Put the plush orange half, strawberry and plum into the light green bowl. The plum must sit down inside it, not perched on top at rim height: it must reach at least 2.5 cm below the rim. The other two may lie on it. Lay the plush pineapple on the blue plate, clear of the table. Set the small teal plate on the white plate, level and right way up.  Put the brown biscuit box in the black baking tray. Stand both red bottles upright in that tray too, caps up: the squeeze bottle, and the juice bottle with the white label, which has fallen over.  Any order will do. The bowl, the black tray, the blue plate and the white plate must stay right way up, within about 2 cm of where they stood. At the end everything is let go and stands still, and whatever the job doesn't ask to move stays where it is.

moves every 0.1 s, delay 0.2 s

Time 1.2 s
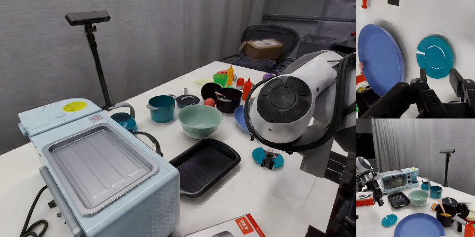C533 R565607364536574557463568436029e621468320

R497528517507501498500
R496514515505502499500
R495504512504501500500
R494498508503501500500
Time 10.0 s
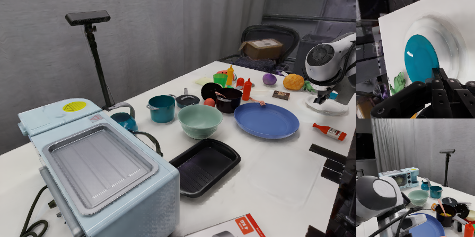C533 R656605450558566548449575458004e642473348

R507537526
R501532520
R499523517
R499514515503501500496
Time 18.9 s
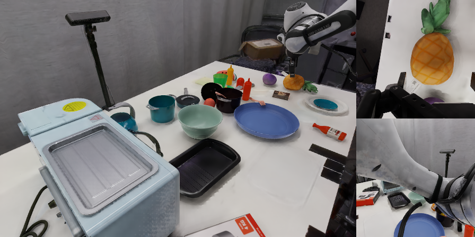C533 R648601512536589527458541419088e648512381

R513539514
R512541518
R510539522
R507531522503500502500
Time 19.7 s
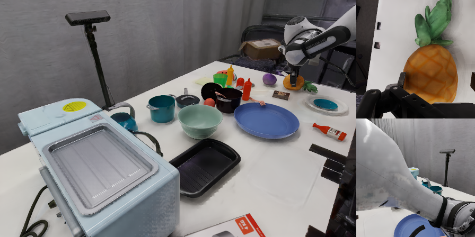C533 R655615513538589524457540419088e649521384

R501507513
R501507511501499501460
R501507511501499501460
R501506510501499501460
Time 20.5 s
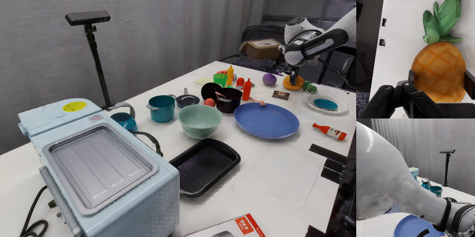C533 R655615516537589526457542420067e649525385

R499509503
R499509503
R499509503
R499509503
R499509503
R499509503
R499509503
R499509503
R499509503
R499509503
R499509503
R499509502
R497498501
R496487499
R485475488498503500490
R474463477497504498490
R459458459496506497490
R448456444496508496490
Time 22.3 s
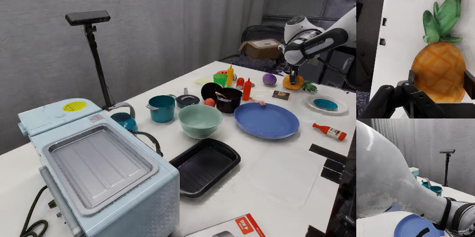C533 R654613516537589526457541419067e648523384

R446460431496511496490
R449464423497512496490
R455468418498513497490
R460471415500514498490
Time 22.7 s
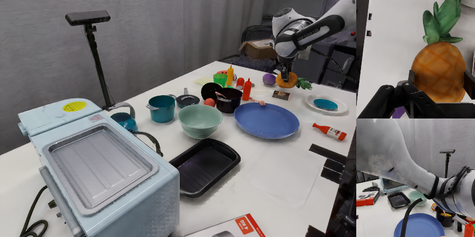C533 R637605504540589520454538420066e641512380

R464472413501515499490
R465473412502515499490
R464476412503515499490
R462479413504516500490
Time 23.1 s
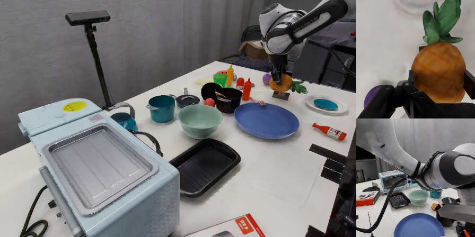C533 R621601483543589513445538426066e635497371

R459485415504515500490
R458490417505515500490
R457497424505514500490
R457503431505513499490
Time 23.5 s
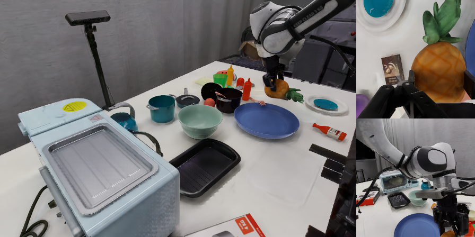C533 R606599460544590508435538435066e630487361

R462509443504511499490
R466513453504510499490
R477516467503509499490
R484519478503508499490
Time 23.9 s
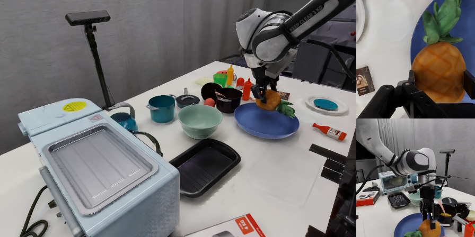C533 R591603441544589506428539443066e626483355

R492519489503506500490
R496518496503505500490
R498511500503503501490
R498504503503502501490
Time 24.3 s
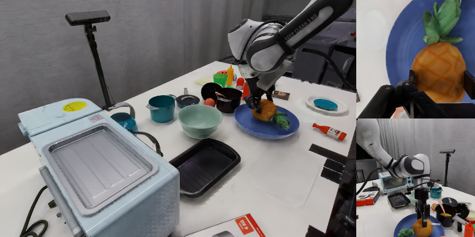C533 R586609433546589504425541447066e622484355

R498499504503502501490
R498499504503501501490
R498499504503501500523
R498499504503501500523
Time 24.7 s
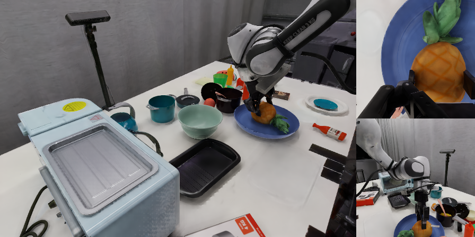C533 R586611433546589503425540448066e622485356

R498499504503501500523
R499499503502500500515
R500498503502500500507
R501498502
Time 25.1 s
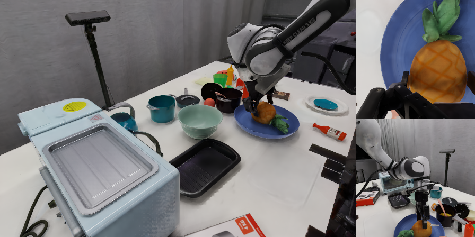C533 R585611433545589504424541450085e622485356

hold
hold
hold
hold
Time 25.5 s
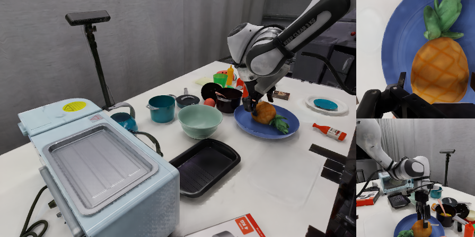C533 R585611434545589505424541450088e622485356

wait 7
R495489498
R491480498499499500500
R488466503497498503500
R488456507495497504500
R501455523491494508500
R515459538489492512500
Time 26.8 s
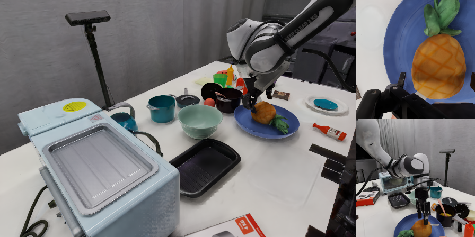C533 R583606434544590507424541450088e623484355

R532475553487490514493
R542489562487488515493
R544507564489487515487
R541521564491487514492
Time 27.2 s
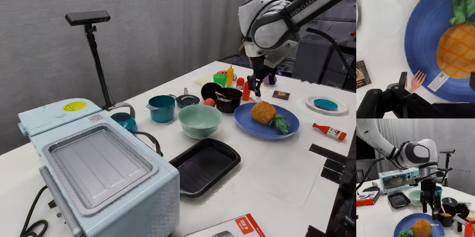C533 R589594445534594503425530441083e629481355

R538532563492487513491
R536538563494486513500
R536539565495486513500
R538538566496487514500
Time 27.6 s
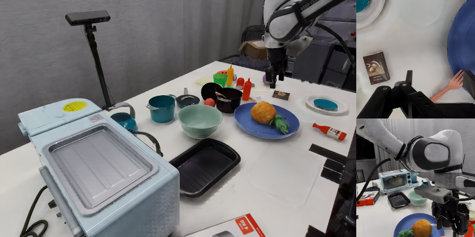C533 R609598465522598500431516430069e638486363

R536535564497487514500
R534533563498487514500
R525533554499488514500
R517534546499489513500
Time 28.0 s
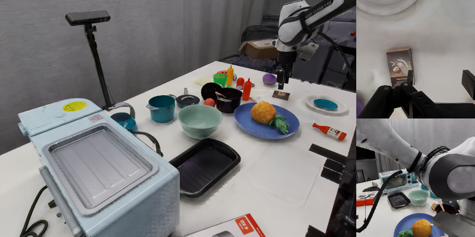C533 R623606478513599499438508422069e645495372

R505532533500492511500
R496530524500494508500
R490521516500496506500
R488513512500497505500
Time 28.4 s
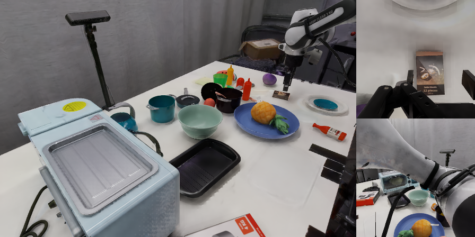C533 R632614488505600500444503417069e651505378

R489507510500498504500
R491504509500498504500
R492504508500498504500
R493505507499498504500
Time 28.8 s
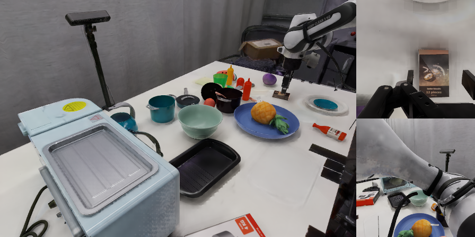C533 R631617490503600500445502417069e651509380

R494505507499499503500
R497504506
R498502503
hold
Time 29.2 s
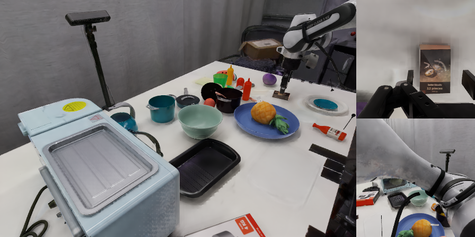C533 R629618492500600500446500416069e651510381

R499498499
R499497498
R500498498
R501499498
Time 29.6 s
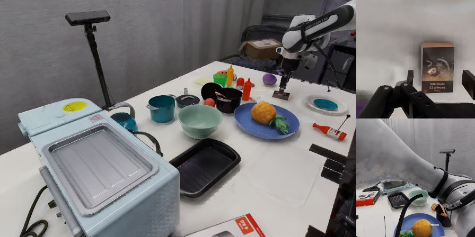C533 R629619493499600500446499416069e651513382

R502500498
R502500498
R502500498
R502500498
R502500498
R502500498
R502500498
R501500498
R501499498
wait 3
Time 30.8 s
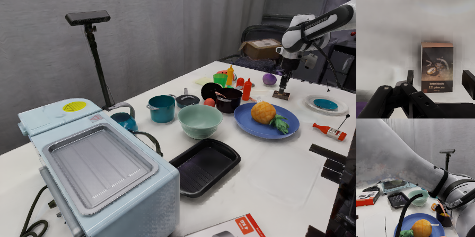C533 R629619492500600499446499416069e651513382

hold
R500498499
R500503499501497500500
R500508499501495500500
R500512500501495500500
R500515501501495500500
R501515503502496500500
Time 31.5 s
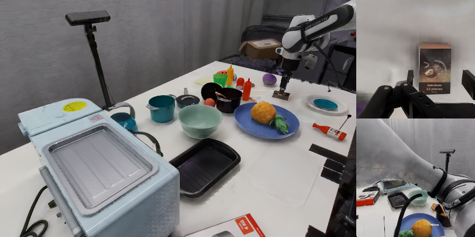C533 R629620491500600499447499415069e651512381

R500515505502497500500
R500512506502497500500
R500510507502498500500
R500508508502498500500
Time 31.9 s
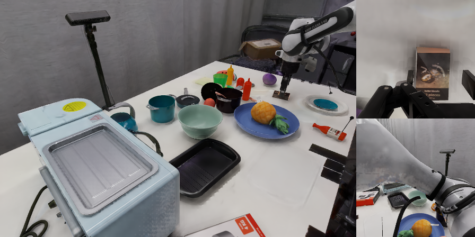C533 R629622490500600498449498414069e651512381

R500508508
R500508508
R499508508
R500507508502498500460
R500505507501498499460
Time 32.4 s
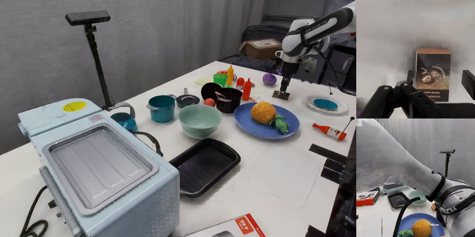C533 R629623490500600499449499414069e651512381

R500502506501499499460
R500500505501500500460
R499499504500500500460
R499500502500500500460
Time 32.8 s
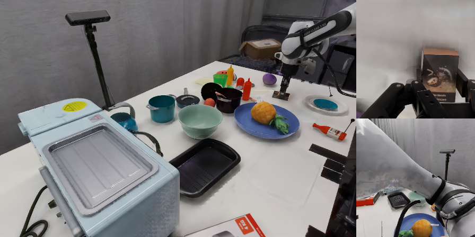C533 R629625491500600500451500413047e651514382

R499500501500500500460
hold
R499499498
R499499498
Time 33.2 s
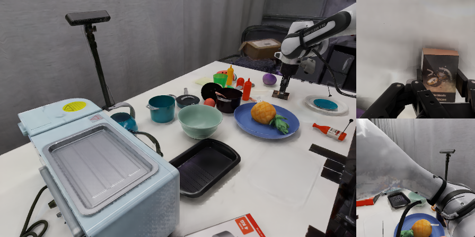C533 R629625492500600501451501413047e651515382

R499499498
R500499498
R500499498
R500500498
R500500498
R500500498
R500500498
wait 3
R500488498
R500477498
R491460489499502500490
R483446481499504500490
R468443464498506500490
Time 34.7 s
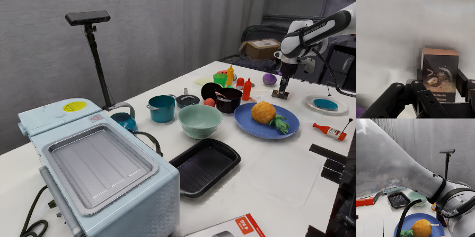C533 R628623492500600500451500413047e650513382

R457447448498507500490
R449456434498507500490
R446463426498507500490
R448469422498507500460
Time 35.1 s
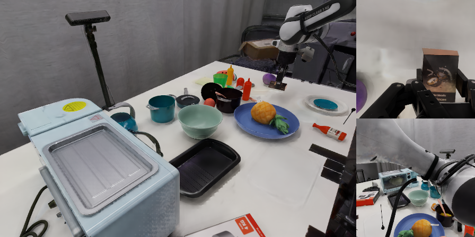C533 R618608487500600500447500415045e648503377

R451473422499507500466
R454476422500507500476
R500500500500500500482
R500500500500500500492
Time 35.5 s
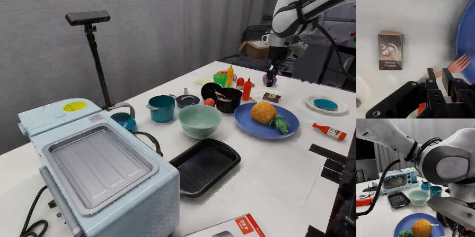C533 R597599465501600496443497418008e643489367

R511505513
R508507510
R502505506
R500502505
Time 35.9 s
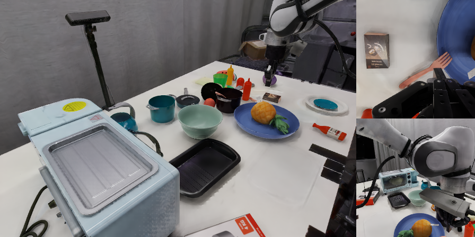C533 R597598463502600497443499418000e641486364

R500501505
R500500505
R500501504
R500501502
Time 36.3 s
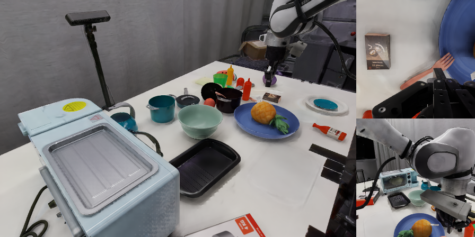C533 R597598464502600497443498418000e641487365

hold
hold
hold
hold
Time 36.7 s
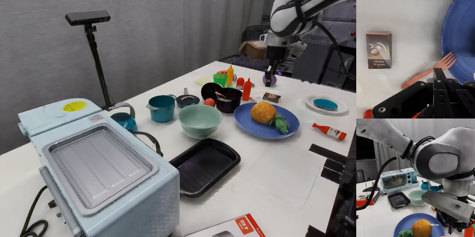C533 R597599465501600496443497418000e641487365

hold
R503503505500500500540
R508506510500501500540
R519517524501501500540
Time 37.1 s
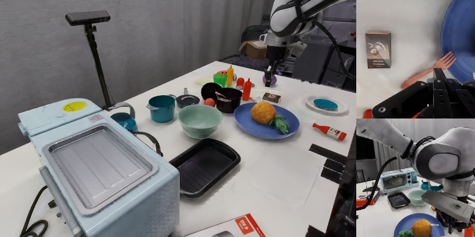C533 R597599465500600496443497418002e641488366

R528526537501502501540
R537535549502502501540
R541540557502502502540
R536542553503502503531
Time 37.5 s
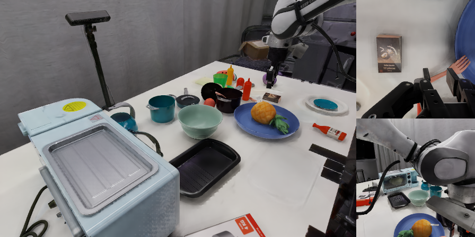C533 R603602471501600497442498418034e642491369

R529541547503502503522
R515535533502501503514
R504529523502500502505
R498517515
